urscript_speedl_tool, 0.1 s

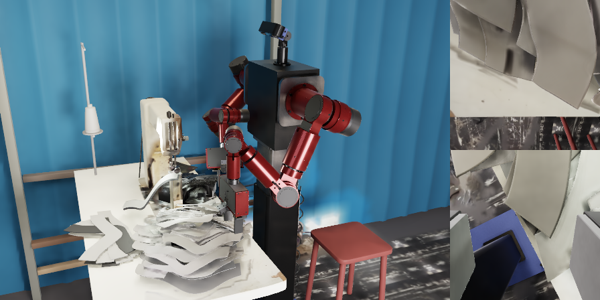R 5 765 1701, 5 93 -37, -99 9 12, 44. L 27 741 1330, 0 100 0, -36 0 93, 78. Camera 889, 0 34 94, 100 0 0

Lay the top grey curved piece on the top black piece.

speedl(in_tool([0.006, 0.006, 0.062, -0.13, 0.03, 0.32]), a=5) # right
rq_move(46) # right
speedl(in_tool([0.000, 0.000, 0.000, 0.00, 0.00, 0.00]), a=5) # left
rq_move(1) # left
